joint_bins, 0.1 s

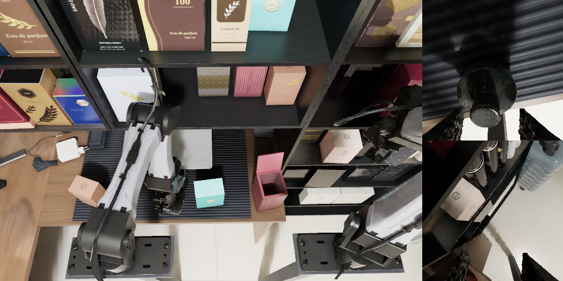R joints -26 98 31 4 11 28, 262 -401 422, 29 -37 -88, -84 -54 -5, 43. L joints -11 187 71 24 -1 5, 216 186 56, -4 1 -100, -27 -96 0, 46. Camera -88 49 1132, 47 -1 -89, -2 -100 0

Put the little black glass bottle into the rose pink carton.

128 128 128 128 128 128 116 128 128 129 127 128 128 103
